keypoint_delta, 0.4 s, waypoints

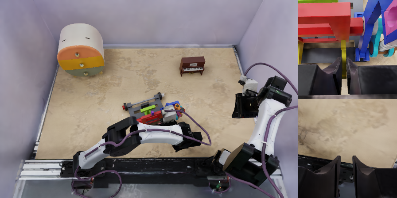R 386 784 361, -18 90 39, 98 14 12, 22. L 76 908 358, -29 53 80, 94 1 34, 8. Camera 966, 0 87 49, 100 0 0

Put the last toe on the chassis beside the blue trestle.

R501500500504500500495499499 L497501506493502497508502502
